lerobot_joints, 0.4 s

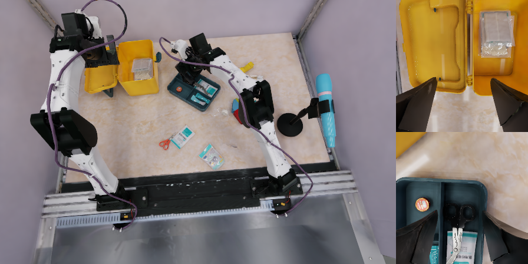R joints 27 146 132 -35 -18 -21, 537 11 54, 40 57 -72, 81 -58 -1, 72. L joints 2 119 119 -51 0 0, 520 329 191, 62 2 -78, 4 -100 0, 84. Camera -36 -3 840, 34 -1 -94, -8 -100 -2
{"right_j1.pos": 26.7, "right_j2.pos": 146.2, "right_j3.pos": 131.8, "right_j4.pos": -35.3, "right_j5.pos": -18.4, "right_j6.pos": -21.2, "right_grip.pos": 78, "left_j1.pos": 2.1, "left_j2.pos": 119.0, "left_j3.pos": 118.7, "left_j4.pos": -50.7, "left_j5.pos": 0.3, "left_j6.pos": 0.4, "left_grip.pos": 92}

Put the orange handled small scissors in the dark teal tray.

{"right_j1.pos": 28.4, "right_j2.pos": 140.1, "right_j3.pos": 130.4, "right_j4.pos": -41.7, "right_j5.pos": -22.2, "right_j6.pos": -26.7, "right_grip.pos": 77, "left_j1.pos": 2.1, "left_j2.pos": 119.0, "left_j3.pos": 118.7, "left_j4.pos": -50.7, "left_j5.pos": 0.3, "left_j6.pos": 0.4, "left_grip.pos": 91}
